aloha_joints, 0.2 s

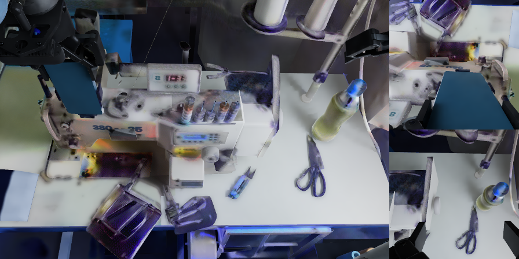R joints -72 -55 -112 -76 81 15, 384 -388 443, 48 -1 -88, 0 -100 2, 88. L joints -93 -74 -100 -92 89 176, 386 170 389, 8 -2 -100, 1 100 -2, 79. Camera -23 -7 825, 55 -9 -83, -6 -100 7
[-1.627, -1.286, -1.745, -1.599, 1.551, 3.071, 0.90, -1.249, -0.959, -1.954, -1.319, 1.411, 0.260, 1.00]

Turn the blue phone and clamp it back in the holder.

[-1.624, -1.309, -1.723, -1.623, 1.547, 3.074, 0.45, -1.249, -0.959, -1.954, -1.319, 1.411, 0.260, 1.00]
